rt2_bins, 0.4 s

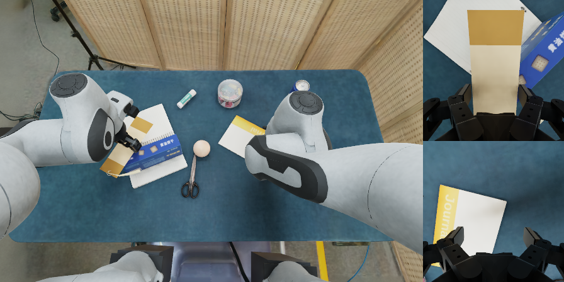R 407 -161 105, 0 2 -100, -97 25 1, 85. L 393 306 144, 0 0 -100, -40 -92 0, 66. Camera 147 17 839, 37 2 -93, 6 -100 1

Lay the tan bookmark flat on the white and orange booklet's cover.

0 130 82 124 129 127 107 0 138 82 126 128 128 125 100
